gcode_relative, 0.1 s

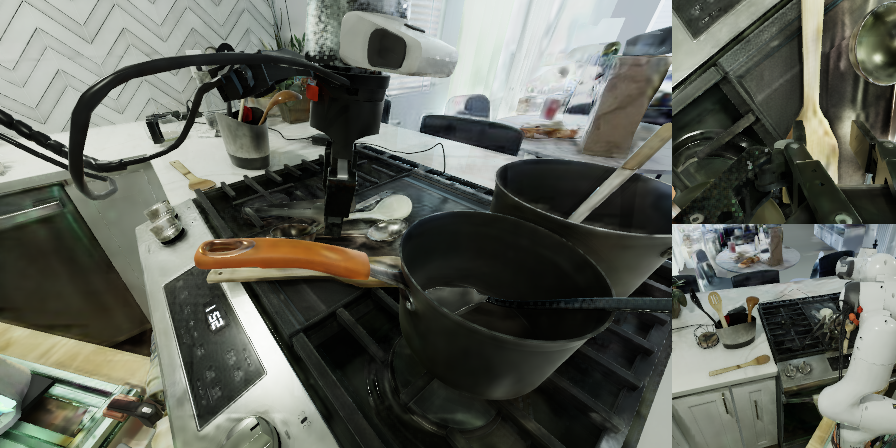R 232 -553 124, -3 14 -99, 97 24 0, 38. Camera -50 -633 311, 80 22 -55, 24 -97 -3

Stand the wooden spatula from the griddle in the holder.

G91 G1 X-0.5 Y0.5 Z-7.2 A0.0 B0.0 C0.0 S37.3
